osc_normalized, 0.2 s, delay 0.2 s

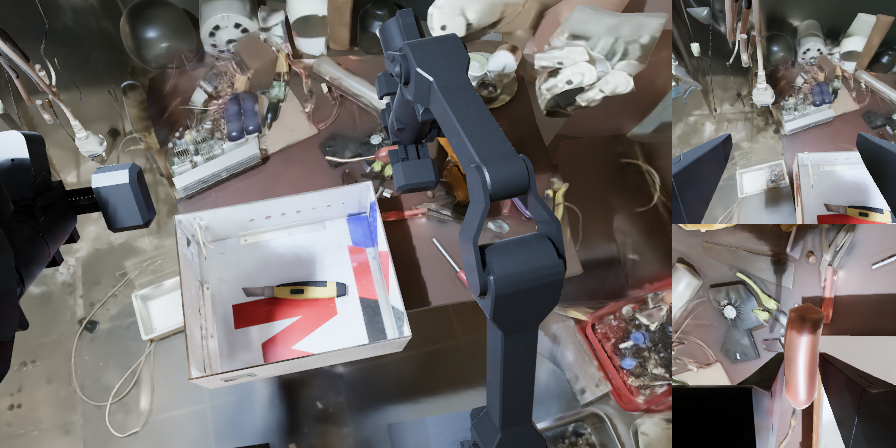R 467 -178 180, 14 1 -99, -99 0 -14, 21. L 355 222 391, 78 -1 -63, 1 -100 3, 86. Camera 67 -21 866, 39 -5 -92, -14 -99 0

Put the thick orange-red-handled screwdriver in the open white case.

[-0.174, 0.266, -0.018, -0.019, -0.118, 0.046, 0.87, 0.000, 0.000, 0.000, 0.000, 0.000, 0.000, -1.00]
